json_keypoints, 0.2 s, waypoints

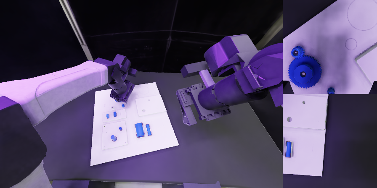R 248 -200 185, 28 8 -96, 29 -96 1, 74. L 391 83 48, 26 -11 -96, -39 -92 0, 39. Camera 121 -17 510, 57 0 -82, 1 -100 0
{"right": {"points": [214.6, -209.1, 299.6, 234.9, -154.8, 184.5, 261.9, -244.8, 185.2]}, "left": {"points": [359.5, 97.1, 162.9, 379.3, 56.6, 47.9, 402.4, 110.4, 47.8]}}

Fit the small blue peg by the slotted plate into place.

{"right": {"points": [213.9, -208.5, 299.7, 235.3, -154.3, 184.7, 261.5, -244.6, 185.5]}, "left": {"points": [359.2, 95.0, 145.2, 374.6, 56.9, 28.6, 397.7, 111.9, 28.9]}}
